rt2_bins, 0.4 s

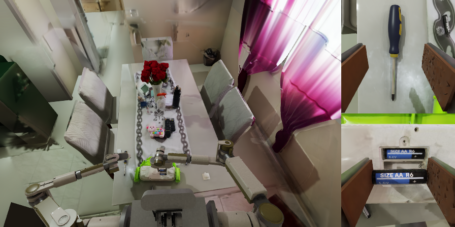R 405 42 79, 0 0 -100, -4 -100 0, 50. L 488 336 129, 41 4 -91, 10 -100 0, 52. Camera -73 -2 1302, 64 -2 -77, -4 -100 0

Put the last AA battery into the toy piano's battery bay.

0 126 130 125 128 128 128 137 128 128 128 128 128 128 97
